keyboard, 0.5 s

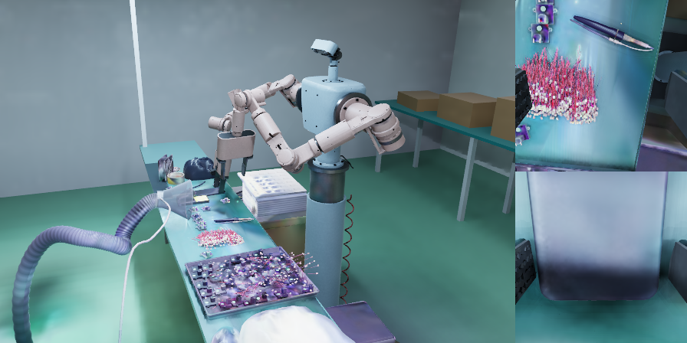R -199 871 2144, -16 99 -6, -36 0 93, 82. L -99 637 1716, -11 97 22, 90 0 44, 82. Camera 891, 0 34 94, 100 0 0

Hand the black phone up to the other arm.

R> a2 f6 s1 e1 x6
